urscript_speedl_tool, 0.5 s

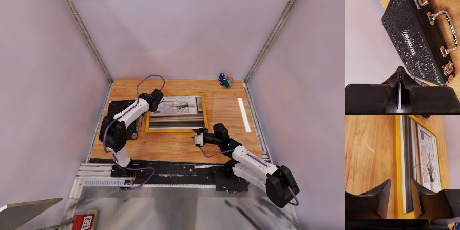R 113 849 368, -86 38 33, 2 -62 78, 42. L -257 792 515, -61 64 47, 47 77 -43, 0. Camera 959, -2 86 51, 100 2 0

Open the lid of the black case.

speedl(in_tool([-0.009, 0.021, -0.054, 0.01, -0.16, 0.36]), a=5) # right
rq_move(136) # right
speedl(in_tool([0.086, 0.060, 0.049, -0.01, -0.01, -0.01]), a=5) # left
rq_move(255) # left
